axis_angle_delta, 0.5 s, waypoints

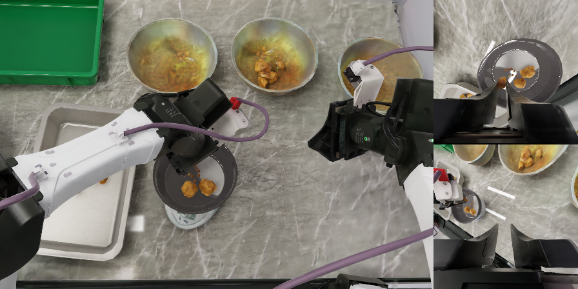R 293 -260 161, 54 48 -69, 38 -87 -31, 29. L 275 -16 71, 16 -26 -95, -85 -53 0, 15. Camera 3 -10 848, 37 -8 -93, -2 -100 8

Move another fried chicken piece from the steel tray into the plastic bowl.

right position: 0.0 0.0 0.0; rotation: 0.43 0.50 0.76 0.1; gripper: 3.0
left position: -0.1 0.1 -0.8; rotation: 0.50 0.53 0.69 1.0; gripper: 1.4
